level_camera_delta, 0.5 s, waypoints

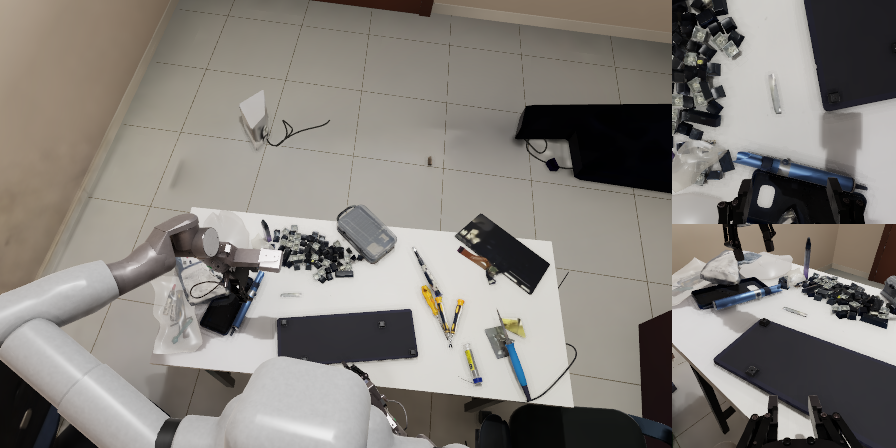R 29 1163 202, -56 35 75, 80 0 59, 29. L -194 1103 402, 31 95 -3, -11 0 -99, 69. Camera 1215, 2 89 46, 100 -2 0

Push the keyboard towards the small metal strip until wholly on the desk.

R537468489499499499541 L500500500500500500501
